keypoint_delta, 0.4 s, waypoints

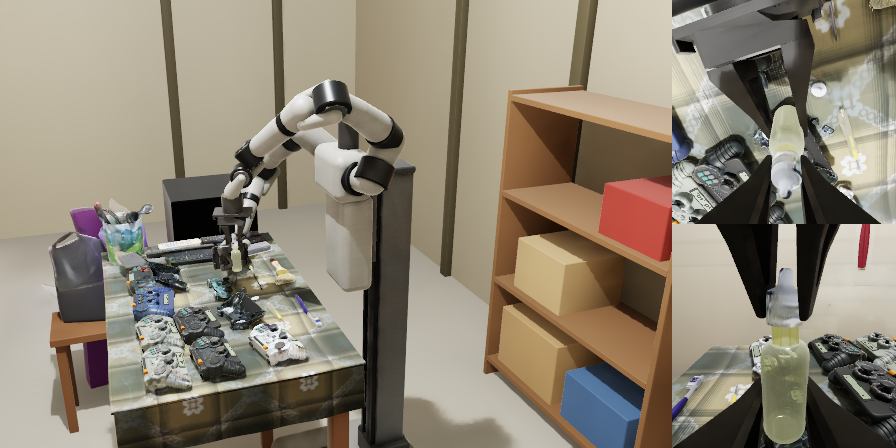R -274 712 1647, 34 -17 -92, -94 1 -35, 24. L -275 653 1648, 0 100 1, 100 0 6, 18. Base. Camera 830, 0 34 94, 100 0 0

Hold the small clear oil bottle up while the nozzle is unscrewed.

R500500500489500496512500504 L482479501484501499513500500 B500500500
